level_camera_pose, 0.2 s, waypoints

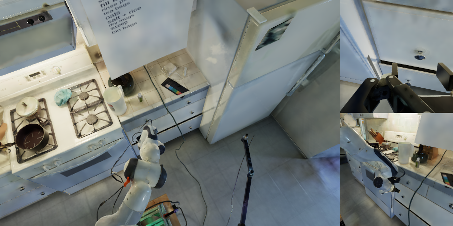R -207 1644 626, -42 73 53, 78 0 62, 60. Camera 1436, 0 89 46, 100 0 0
R448911407458573553578500562060

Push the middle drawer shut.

done
